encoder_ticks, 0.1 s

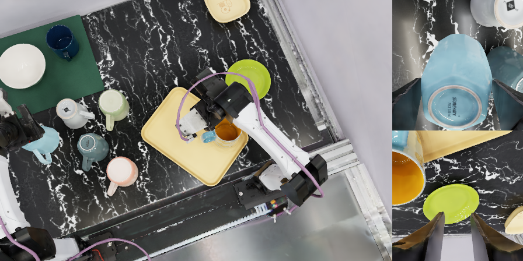R joints 22 78 77 -75 -5 -87, 258 -222 195, 19 16 -97, 91 33 24, 29. L joints 5 95 89 -59 12 1, 366 307 186, 44 -17 -88, -2 -98 17, 74. Camera -20 -58 1306, 20 -7 -98, -35 -94 0
2300,2939,2928,1190,1994,1053,29,2110,3129,3063,1378,2184,2065,74

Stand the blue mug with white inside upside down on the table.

2326,3010,2905,1112,2048,1108,28,2062,3067,2907,1561,2046,2054,33
